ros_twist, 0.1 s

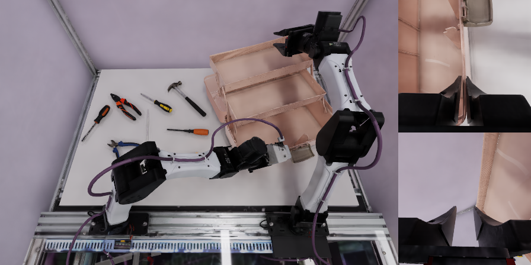R 577 -255 325, 86 25 -44, -42 -11 -90, 34. L 217 -198 102, 38 -75 -54, -92 -25 -30, 8. Camera -126 11 858, 51 2 -86, 1 -100 -2

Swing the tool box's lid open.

right_twist: {linear: {x: -0.002, y: 0.000, z: 0.009}, angular: {x: 0.00, y: 0.00, z: 0.00}}
right_gripper: {position: 0.035}
left_twist: {linear: {x: 0.000, y: 0.000, z: 0.000}, angular: {x: 0.00, y: 0.00, z: 0.00}}
left_gripper: {position: 0.000}
